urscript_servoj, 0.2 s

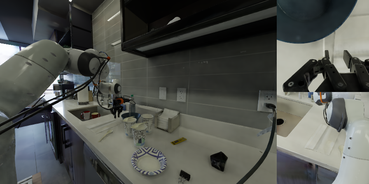R joints 12 38 19 -87 -13 123 -55, 628 328 43, 0 1 -100, -100 0 0, 36. Camera 101 -433 364, 73 67 -10, 68 -73 0
servoj([0.2169, 0.6618, 0.3285, -1.5142, -0.2333, 2.1464, -0.9541])
rq_move(151)

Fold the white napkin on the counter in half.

servoj([0.2232, 0.6720, 0.3256, -1.5046, -0.2416, 2.1432, -0.9396])
rq_move(150)
